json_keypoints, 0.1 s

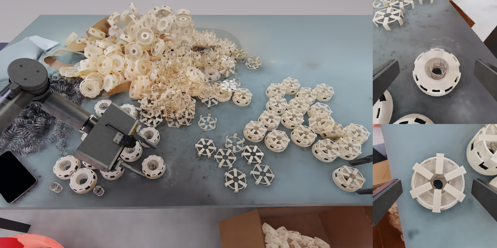R 458 -414 39, 13 49 -86, 97 -26 0, 73. L 508 151 48, -25 -74 -62, -95 31 1, 77. Camera 279 49 533, 58 -1 -82, -1 -100 1
{"right": {"points": [442.2, -472.5, 142.7, 412.4, -401.8, 39.3, 502.7, -425.8, 39.1]}, "left": {"points": [537.8, 240.6, 122.0, 461.8, 166.5, 48.0, 553.9, 136.1, 47.4]}}

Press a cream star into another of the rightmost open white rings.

{"right": {"points": [442.1, -468.6, 151.9, 411.9, -398.0, 48.5, 502.4, -422.1, 48.1]}, "left": {"points": [537.6, 240.7, 121.8, 461.8, 166.6, 47.7, 553.5, 136.3, 47.1]}}
